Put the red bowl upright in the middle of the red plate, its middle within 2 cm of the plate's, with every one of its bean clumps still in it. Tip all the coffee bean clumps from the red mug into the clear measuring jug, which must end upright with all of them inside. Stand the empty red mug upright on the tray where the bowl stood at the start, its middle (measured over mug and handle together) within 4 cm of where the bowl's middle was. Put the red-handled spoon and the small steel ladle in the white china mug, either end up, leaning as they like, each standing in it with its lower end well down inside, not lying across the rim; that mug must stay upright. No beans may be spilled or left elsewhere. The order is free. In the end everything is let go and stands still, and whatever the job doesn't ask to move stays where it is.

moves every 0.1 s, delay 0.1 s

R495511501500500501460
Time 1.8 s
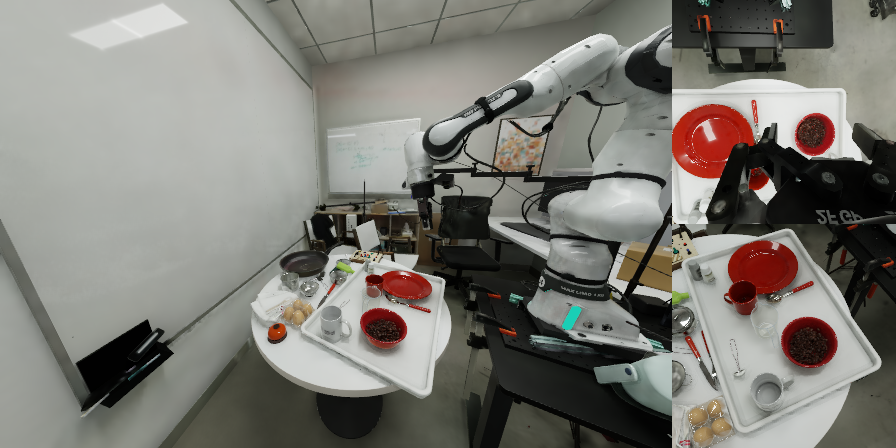C515 R581552410508594466446476420087e673448376

R490521502500500503460
R484534503500500504460
R480542502499500505460
R478547502498499506467
R482536501498499505477
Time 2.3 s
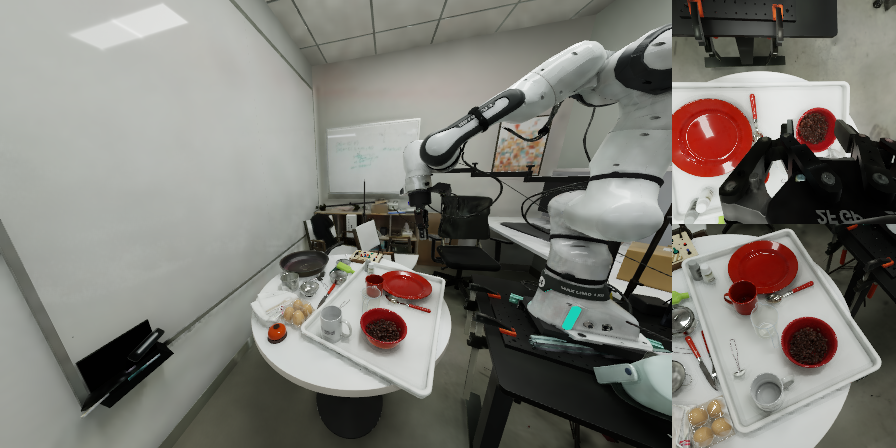C515 R576562411504594467446474420043e668448379

R482536502499499505487
R480536502499499506500
R478540502499499507500
R483532501499499505500
R483535501499499505500
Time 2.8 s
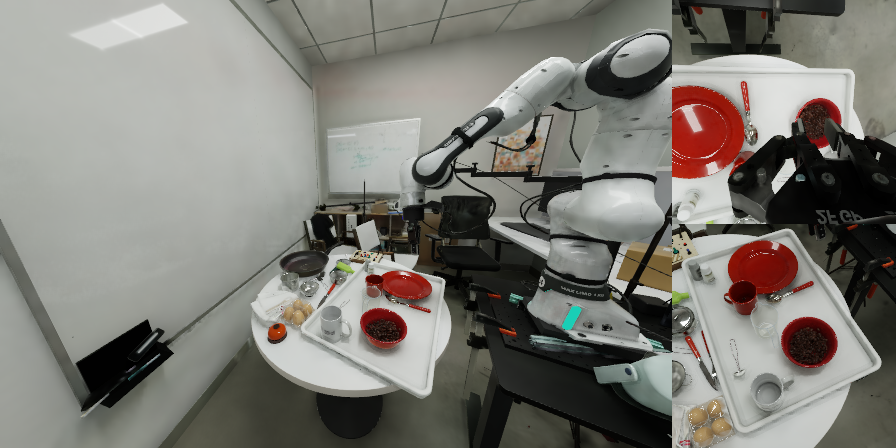C515 R571575412499594466447471420030e659449383

R481537502499499506500
R478541502499499507500
R483533501500499505500
R482536501500499505500
R480537501500499505500
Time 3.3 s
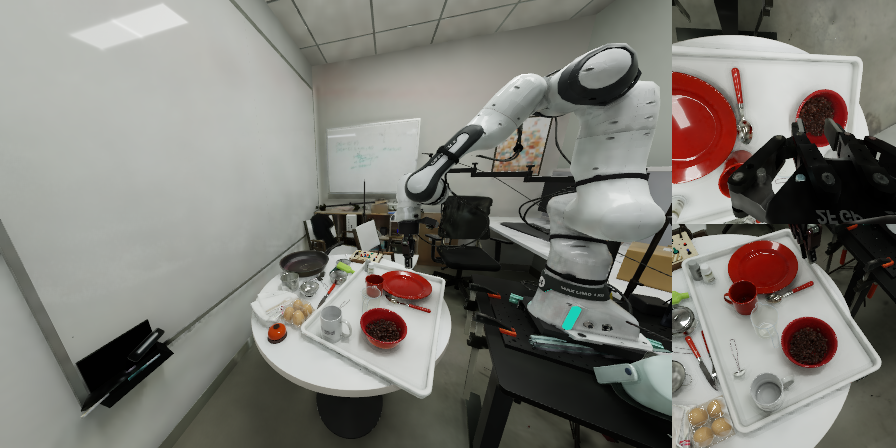C515 R566588412494594465449468421030e649452387

R476541501499499507500
R480533502499499505500
R478536503500499505500
R476538503500499506500
R474540503500499507500
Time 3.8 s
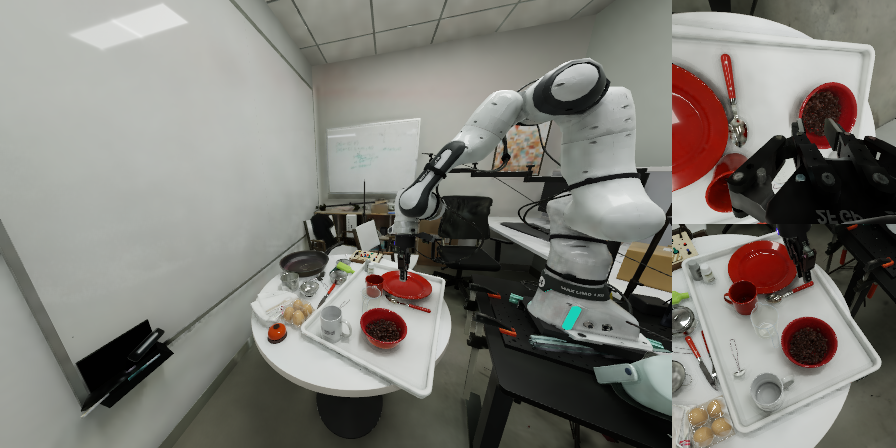C515 R560602412489593465451464421030e638457392

R478534503499499506500
R480532503499499505500
R482527504499500505500
R483524503500500505500
R484520503500500504500
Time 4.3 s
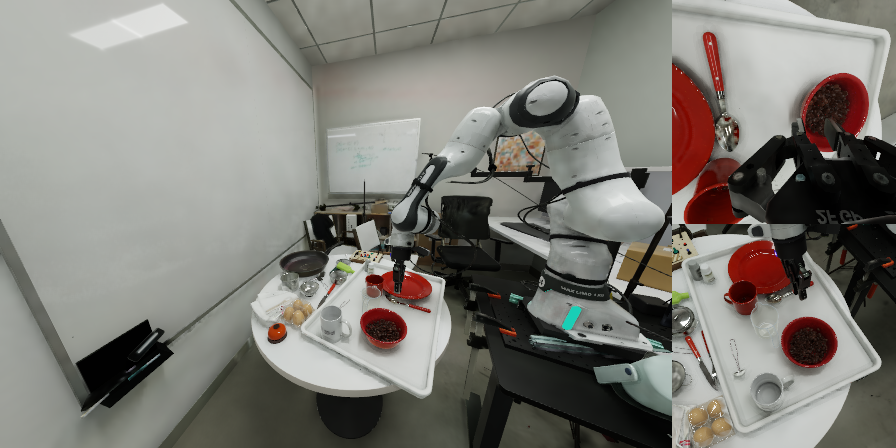C515 R556614411484592465452462421030e629463396

R486517503500500504500
R487514503500500504500
R488511503500500504500
R489510503500500504500
R489510503500500503500
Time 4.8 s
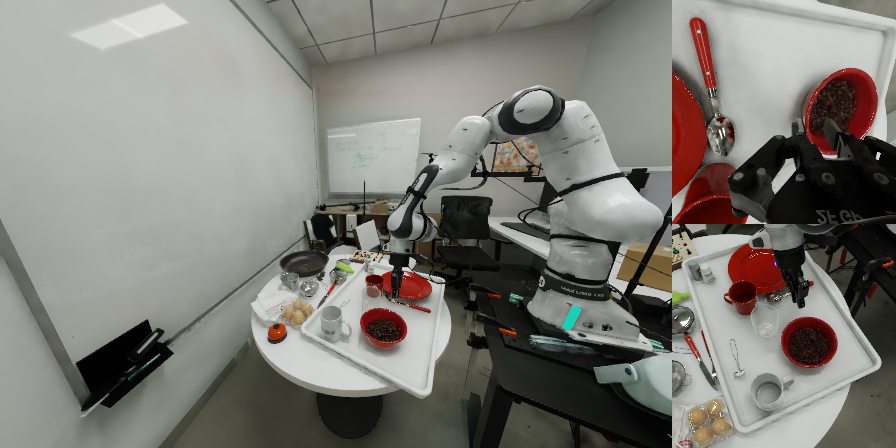C515 R554619410483592465453461421030e625466398

R489510503500499503500
R490508504500499503500
R491505504
R492503504
R493501504
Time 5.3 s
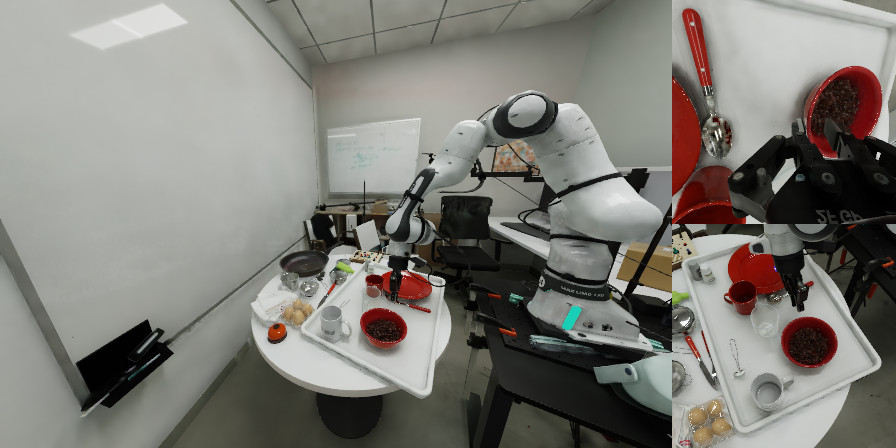C515 R553621410482592464454460421030e623468399

R493500504
R493500504
R495500504
R497501503
R498501501
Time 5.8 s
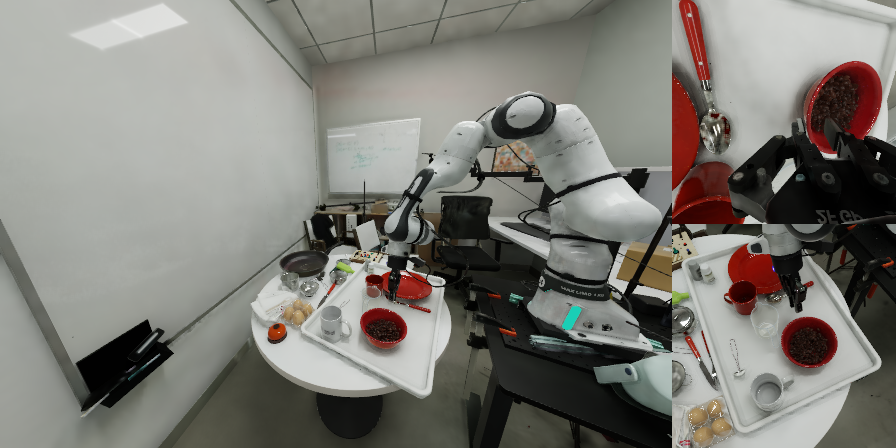C515 R551621411480591464455459421030e622469400

hold
hold
hold
hold
hold
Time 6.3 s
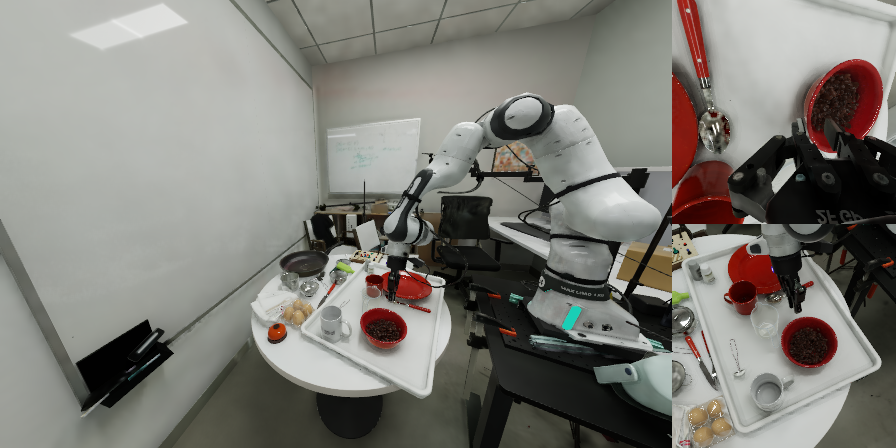C515 R551622411480591464455459421030e622469400

hold
R498511497
R495520494
R493527492
R494524494
R494523495
R494519496
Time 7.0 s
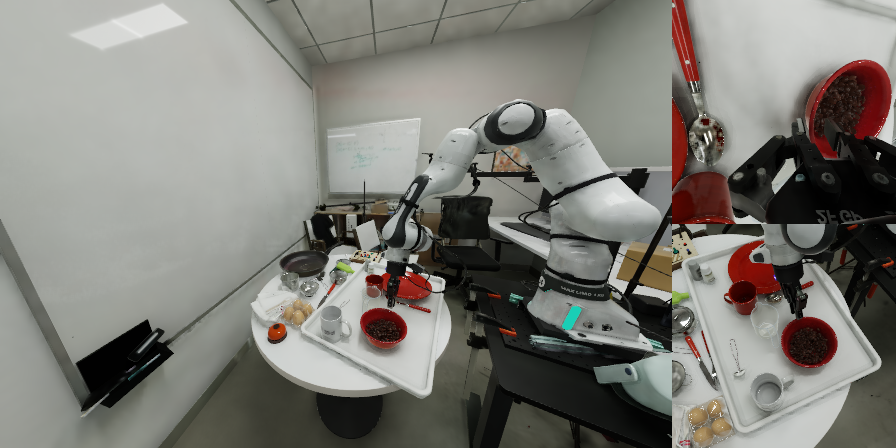C515 R550628409480591464455459421030e619473401

R493516496
R494514496
R495512497
R496511497
R496511498
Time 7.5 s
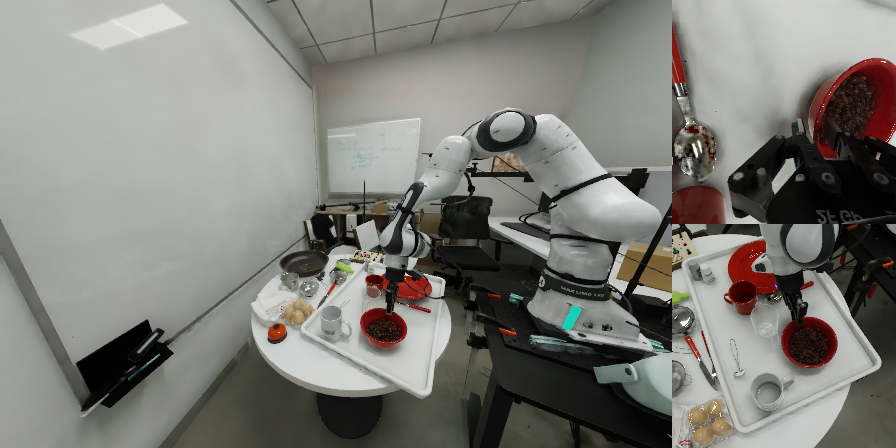C515 R548633407480591464455459421030e615477403

R496510497
R496509498
R497506499
R498503500
R498501501
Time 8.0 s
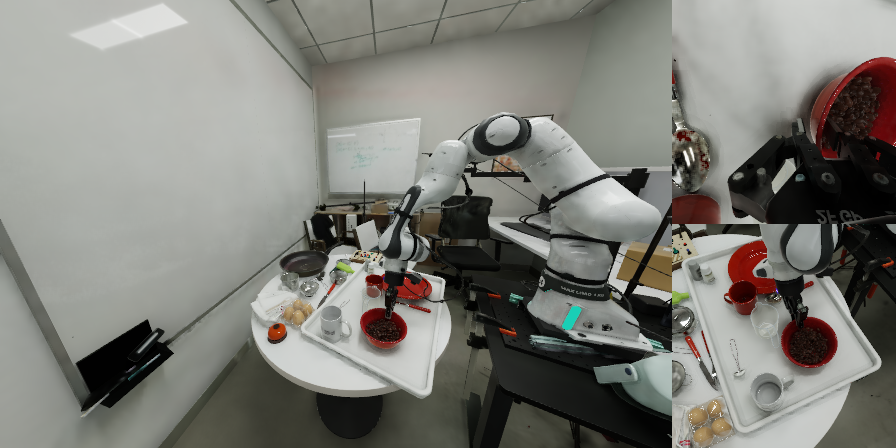C515 R548636406480591464455459421030e613479403

hold
hold
hold
hold
hold
R501501500500500500470
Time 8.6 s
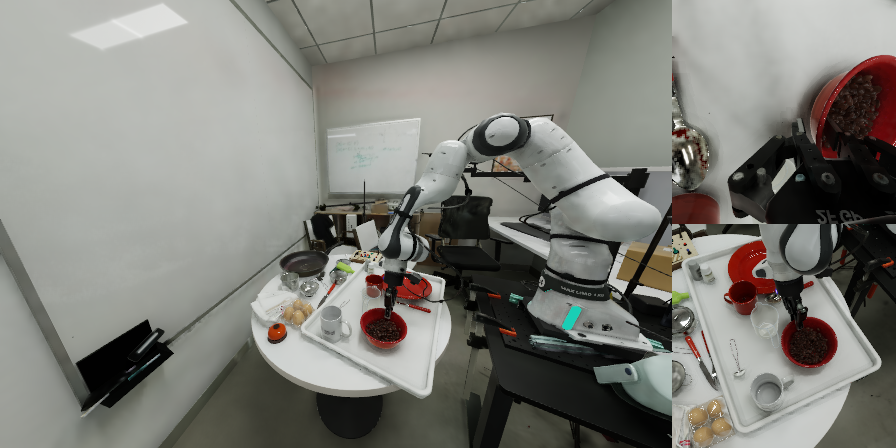C515 R547636406480591464455459421030e613479403

R501501500500500500470
R500501500500500500473
R500500500500500500484
R500500500500500500493
R500500500500500500493
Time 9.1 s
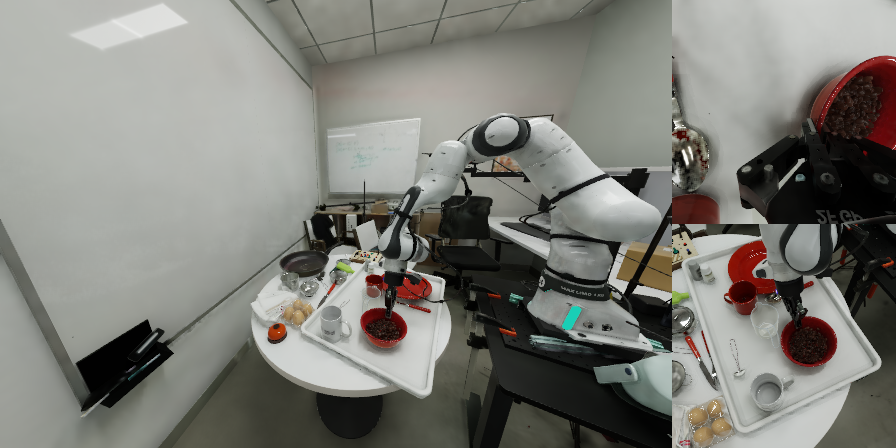C515 R547636406480591464455459421007e613479403

R500500500500500500493
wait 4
R500493500
R500487500
R503472497500497500493
R506457495500494500493
R516441502500488500493
R529429508499483499493
R537436520499482497493
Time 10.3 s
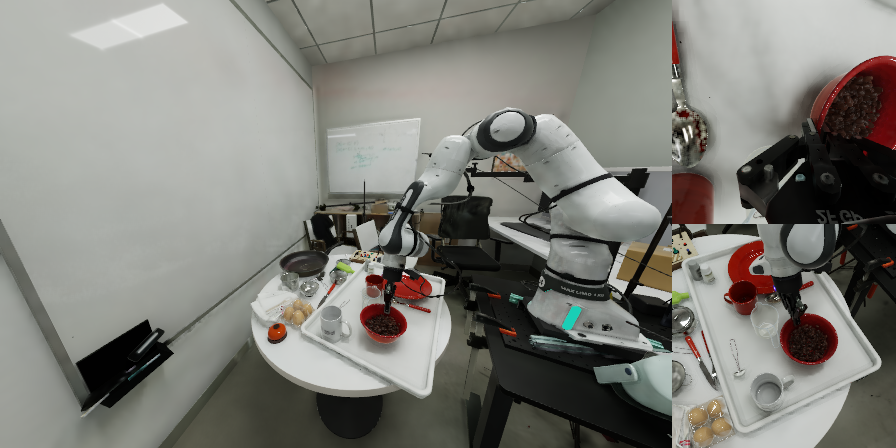C515 R546630408481591464462459417007e616476402

R539447528499483497493
R538460531498484497493
R536473534498484497493
R533482537498483497493
R528486539498483498493
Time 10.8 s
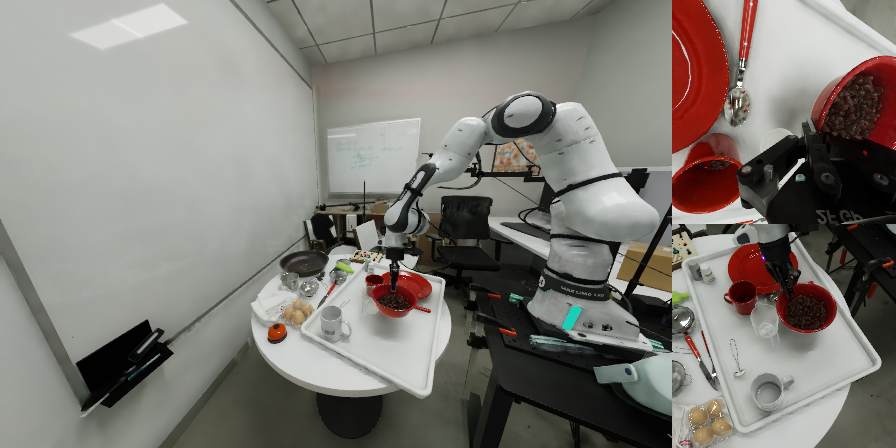C515 R556616421489592462480460410007e626467402

R524488540498483498493
R521491542498483498493
R519495543498483498493
R518499544498483497493
R518502545498483497493
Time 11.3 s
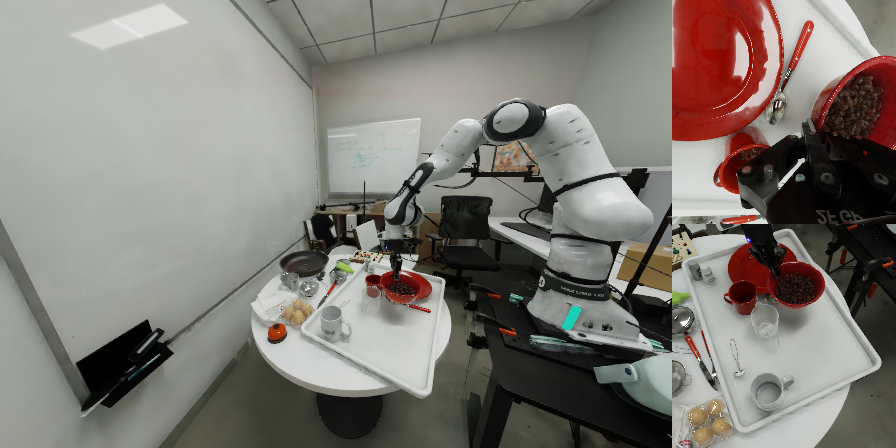C515 R563614437497592461498461408007e628468408

R517503545498483497493
R517505545498483497493
R516505546498483497493
R516505546498483497493
R516507547498483496493
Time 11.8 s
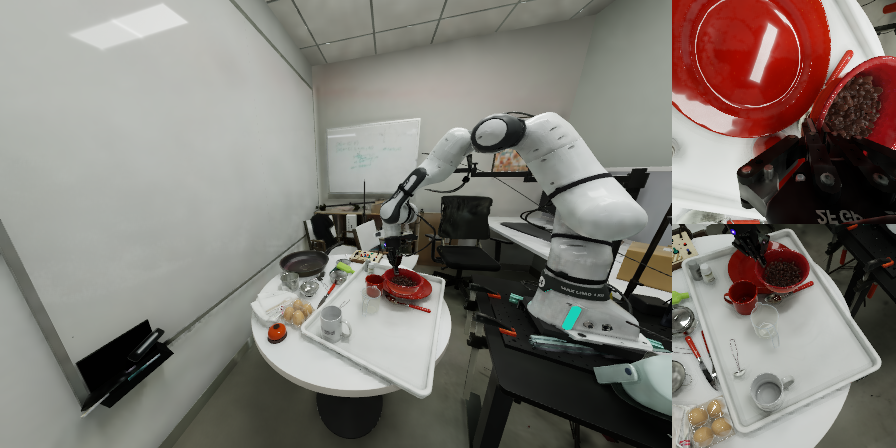C515 R569617454504592462517461409007e626475415

R516508547498483496493
R516509547498483496493
R515512546498483496493
R515514545498483496493
R513515542498484496493
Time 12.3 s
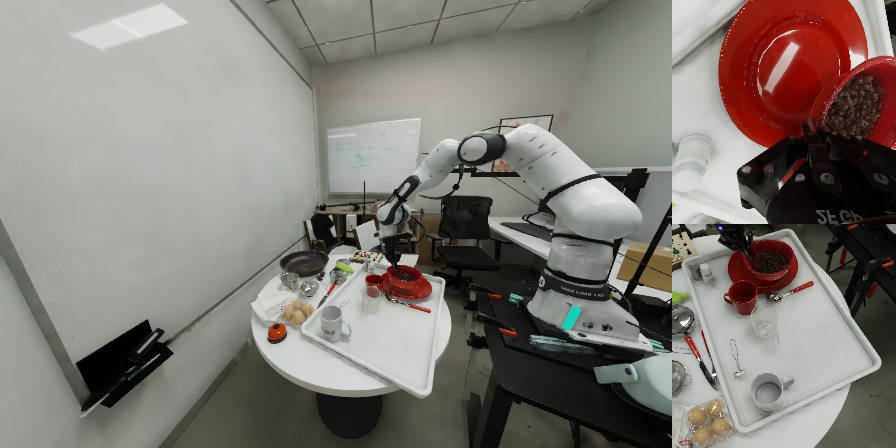C515 R573623472513592463536461415007e623485424

R511511532499487496493
R508513521499491496493
R506513512499494496493
R505512506499496496493
R505510505499497496493
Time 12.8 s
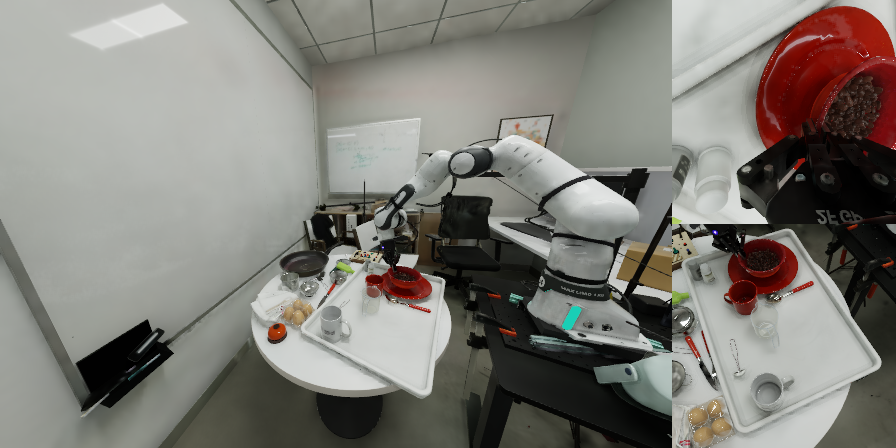C515 R575631480517592465545461420007e621494429

R505508505499497496493
R505505506500498496493
R505503506500498497493
R505502505500498497493
R505502506500498497493
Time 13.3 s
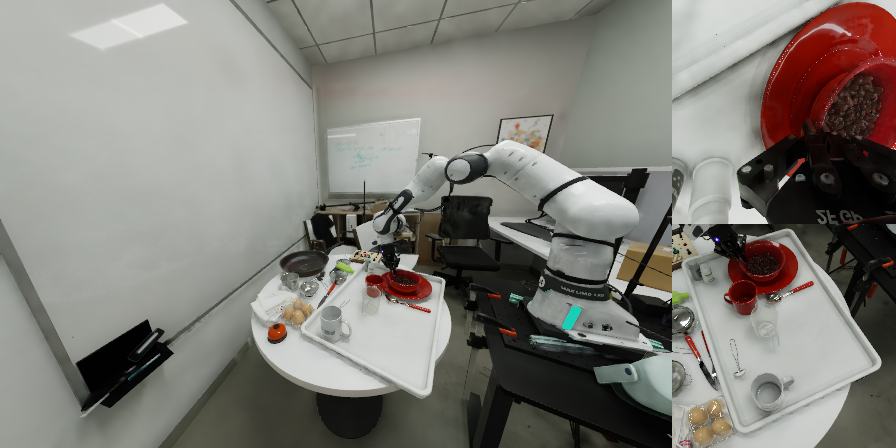C515 R575635480518592464545460420007e620498430

R505503505500498497493
R505503505500498497493
R505503505500498497493
R506502505500498497493
R506502505500498497493
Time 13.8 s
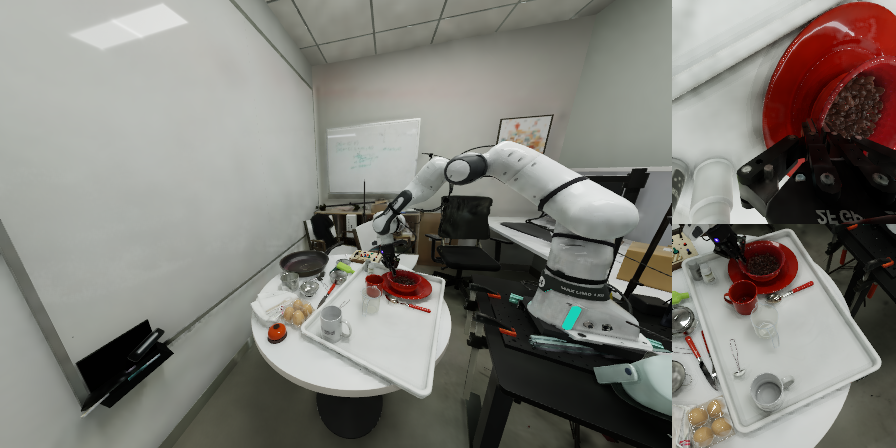C515 R575636480518592464546460421007e620498431

R506502504500498497493
R506502504500498497493
R506502504500499497493
R505501502
R504501501
R503500500
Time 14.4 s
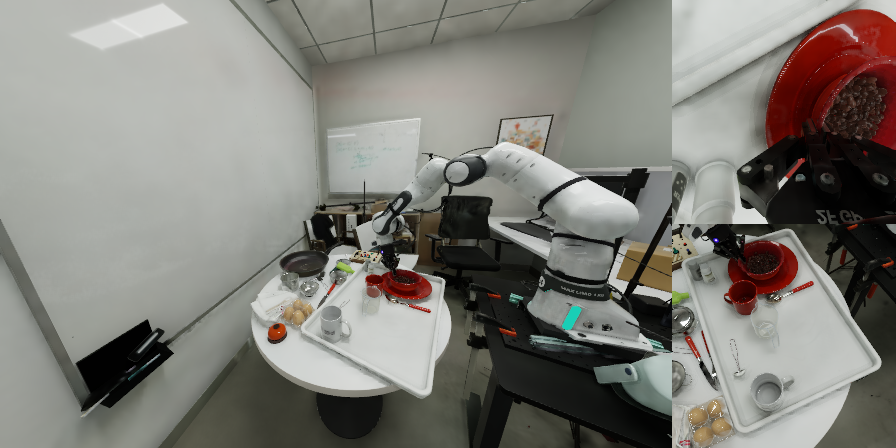C515 R576636482520591464547459422007e620499431

R502500499
hold
hold
hold
hold
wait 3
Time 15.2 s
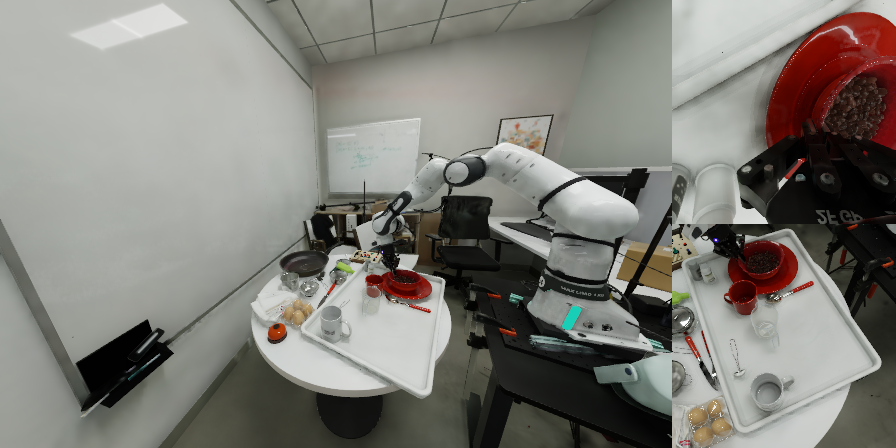C515 R576636482520591464546459421007e620500431

hold
hold
R501500499500500500525
R501500498500500500525
R500500499500500500523
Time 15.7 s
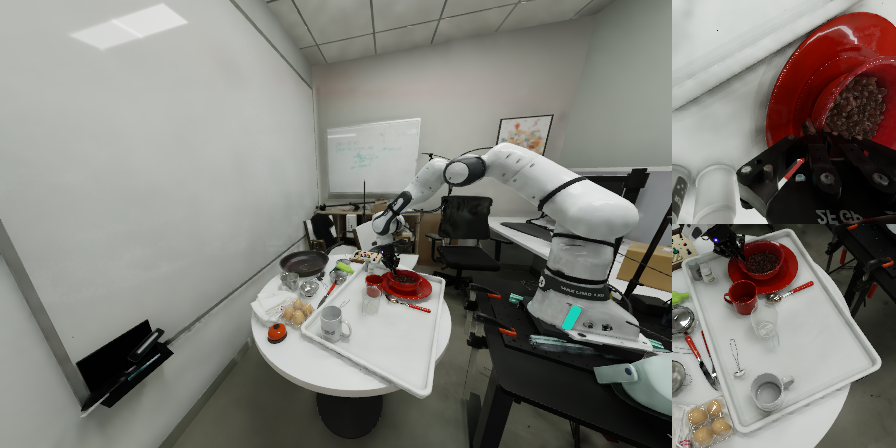C515 R576636482521591464546459421013e620500431

R498498500501500500513
R496495501
R495494502
R495494502
R496494502
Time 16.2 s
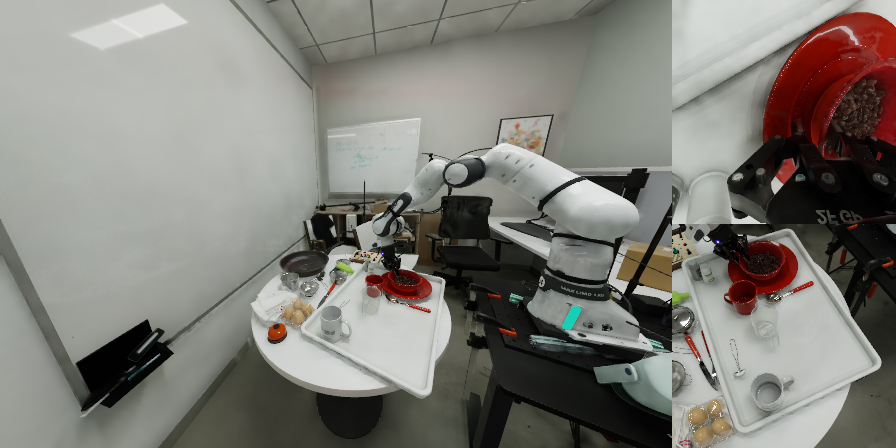C515 R577637481522591464545458421032e619500431

R498495502
R499497501
hold
hold
R499490503
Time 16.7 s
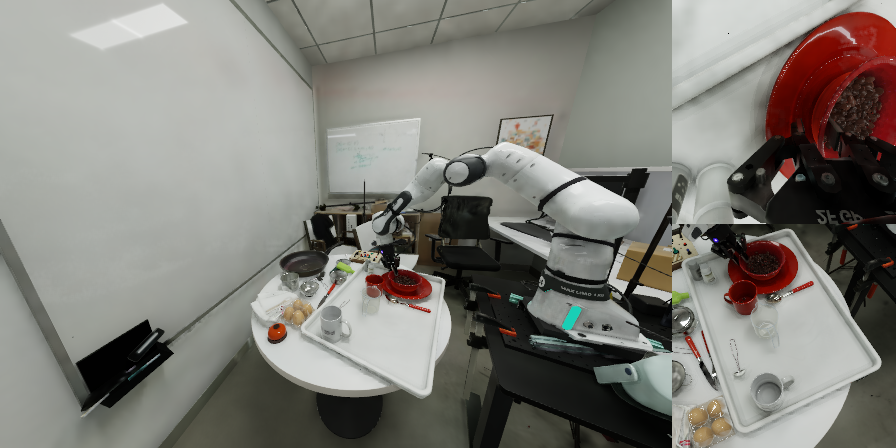C515 R576636482521591465546459421032e620499431

R497479507
R493467507498496505500
R490457505496492510500
R487457493494487516500
R486461482492484521500
R486468470491483523500
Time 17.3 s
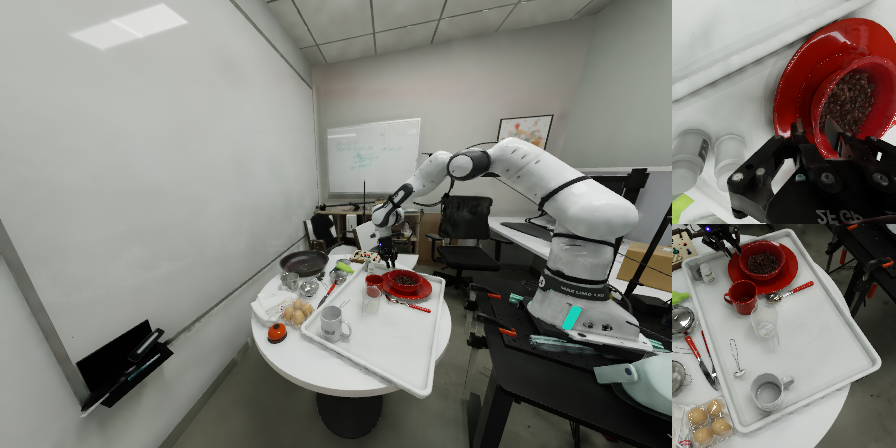C515 R572625485516593467554464424032e622494430

R486474465491483525500
R485479462492482526500
R485481461493482526500
R485482461493482526500
R484483461493482526500
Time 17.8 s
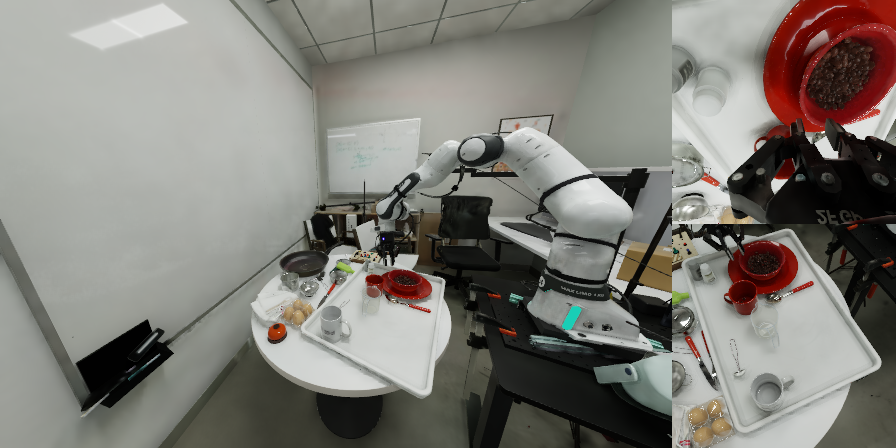C515 R566617474498591459576475440032e630484429

R484484461494482526500
R484486462494483526500
R489489472496488520500
R490492475496489519500
R489494478497489518500
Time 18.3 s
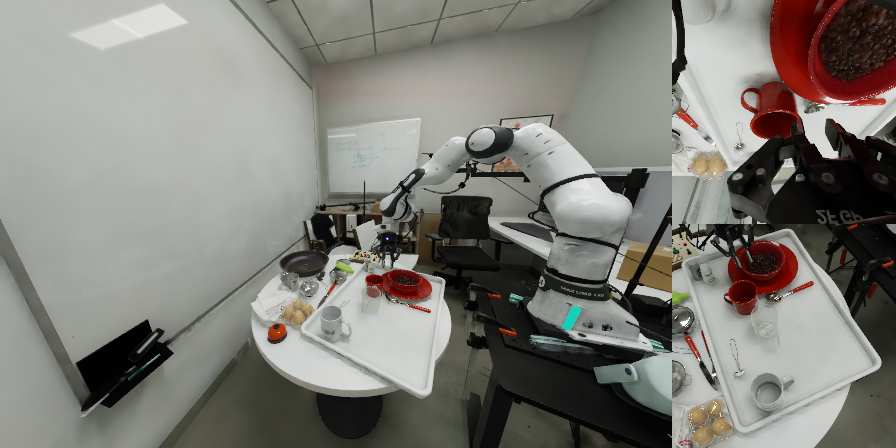C515 R560614462484586451590493457032e635480429

R488495478497489518500
R491495484497492514500
R491498487498493513500
R492500490498494512500
R491503491498494512500
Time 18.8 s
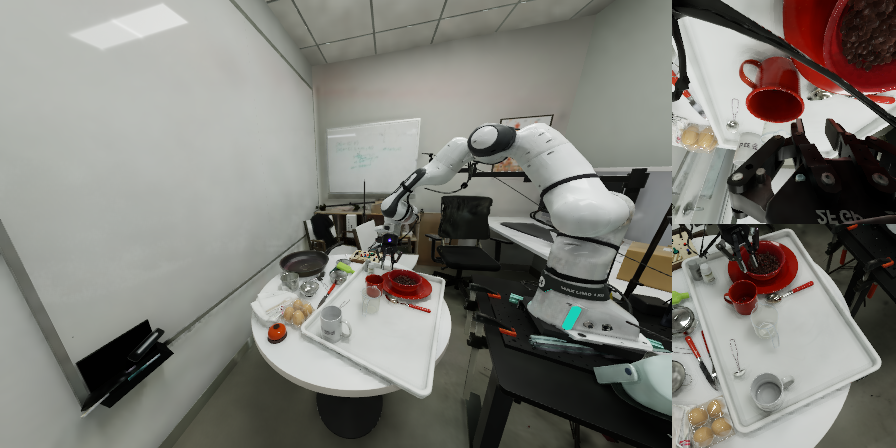C515 R558613455477581446595505468032e638479430

R491504492497494512500
R490506493497495512500
R490507494497495512500
R490506494497495511500
R491504497498497509500
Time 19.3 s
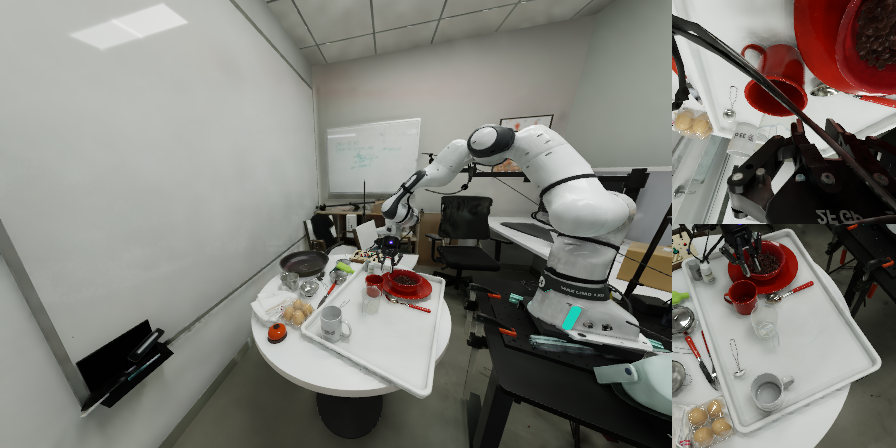C515 R557614452475578443596512473032e638480432

R491502499498498507500e508509512
R491500501499499506500e508507510
R492500502499499506500
R495500502499499505500
R496501502499499504500
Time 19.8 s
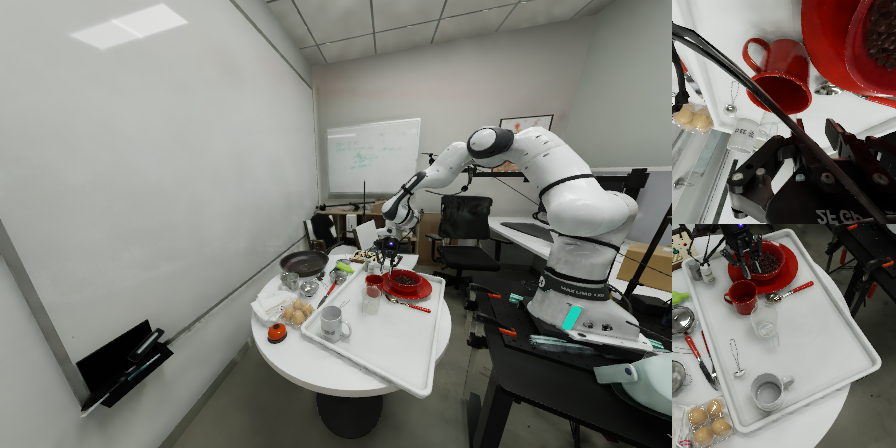C515 R556615451472577442595515474032e640482434

R496501502499499504500
R497501502
R497501502
R497500502
R497500501
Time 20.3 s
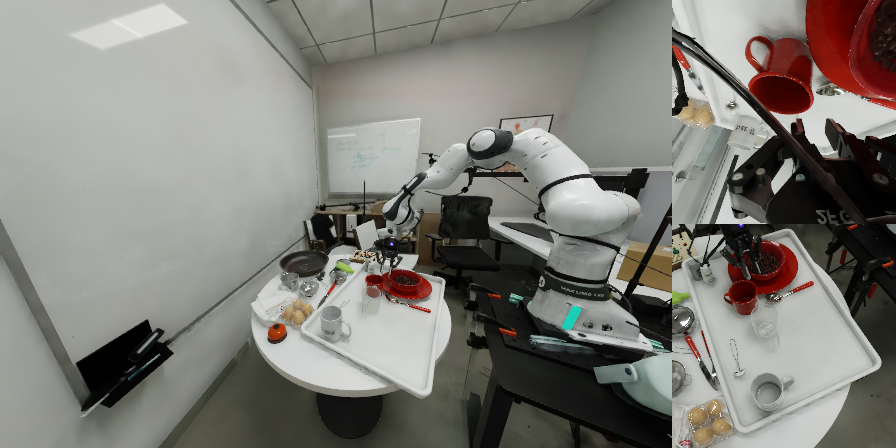C515 R555615451470575441595518475032e641483435

R498499500
hold
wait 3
R497511497
R495520495
R493527494
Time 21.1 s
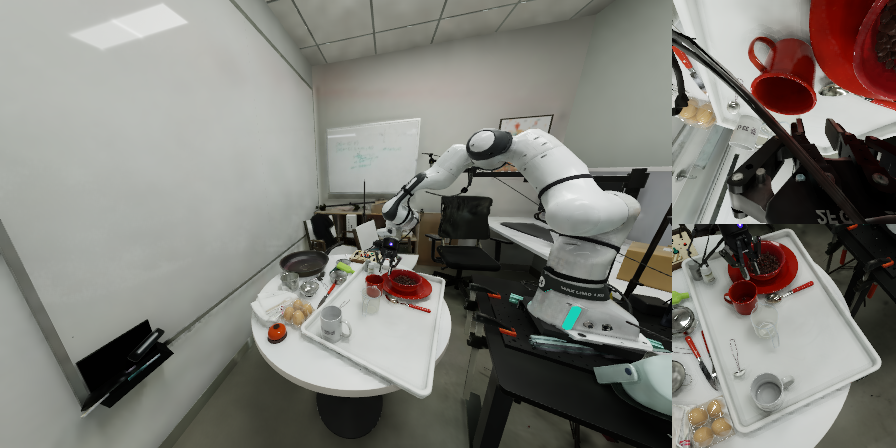C515 R555616451470575441595518475032e641484436

R493523495
R493522497
R494518499e500515510
R495516500e502514510
R496514500
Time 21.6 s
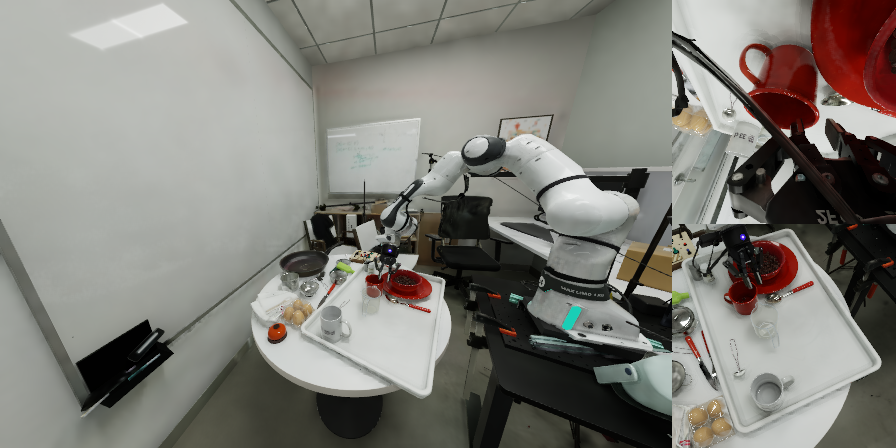C515 R553623449470575441595518475032e639489438

R497513501
R498512501
R497511501
R497511500
R498508501e506510508
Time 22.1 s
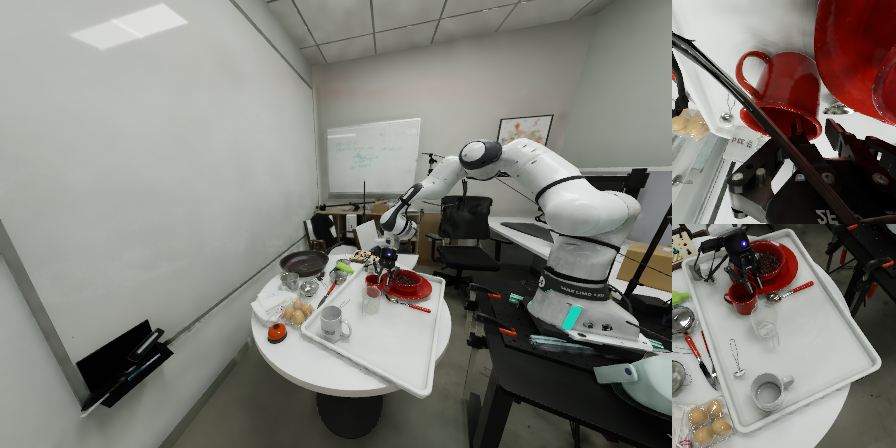C515 R552628448470574440595519475032e639492441

R498506501e506508507
R499503501
R500502502
R500501502
hold
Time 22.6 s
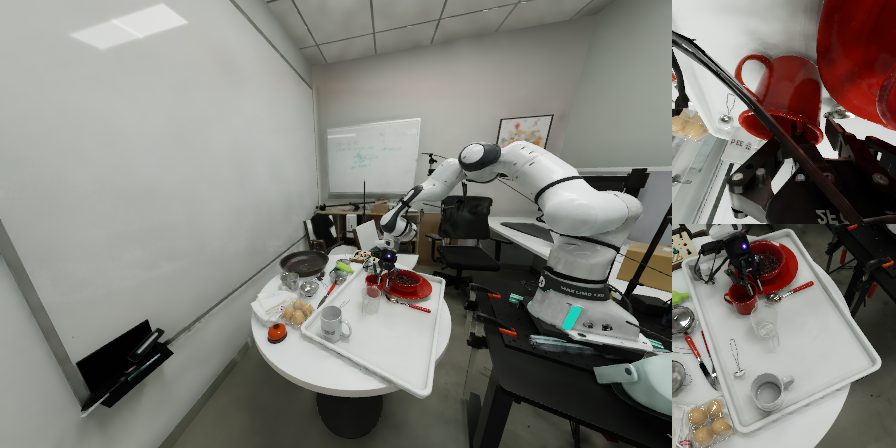C515 R552629448470574441595520476032e640494442

hold
hold
hold
hold
hold
